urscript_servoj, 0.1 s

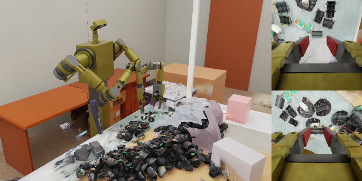R joints -49 108 -161 85 30 -110 -109, 405 -46 83, 10 1 -99, 19 -98 0, 36. L joints -135 -96 147 -77 -41 100 47, 476 125 54, -4 -14 -99, -95 32 0, 46. Camera 941 -1679 874, -32 88 -34, 94 34 0
servoj([-0.8524, 1.8801, -2.8128, 1.4869, 0.5284, -1.9169, -1.9087]) # right
rq_move(145) # right
servoj([-2.3487, -1.6720, 2.5579, -1.3401, -0.7140, 1.7511, 0.8263]) # left
rq_move(114) # left

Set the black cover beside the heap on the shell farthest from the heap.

servoj([-0.8859, 1.8602, -2.8547, 1.5289, 0.5148, -1.8949, -1.9298]) # right
rq_move(159) # right
servoj([-2.3447, -1.6645, 2.5542, -1.3488, -0.7200, 1.7451, 0.8337]) # left
rq_move(113) # left
